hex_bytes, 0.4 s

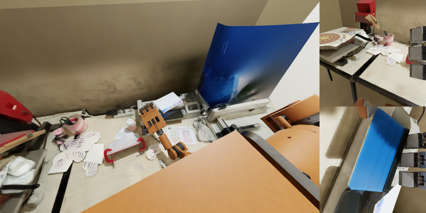R -90 698 458, 0 94 35, -36 33 -87, 64, tips -131 -44 139, -175 -127 128, -143 -149 127, -117 -174 116. L -263 512 -250, -82 56 11, -13 -37 92, 93, tips -132 47 138, -185 153 123, -160 181 122, -131 205 111. Base. Head -25 48. Camera 783, 0 76 65, 100 0 0

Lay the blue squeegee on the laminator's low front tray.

7F07D681782580F7FD72C8008008008008008008008008008008008008008008008008008003CC800800800800800800800800800800800800800800800800800
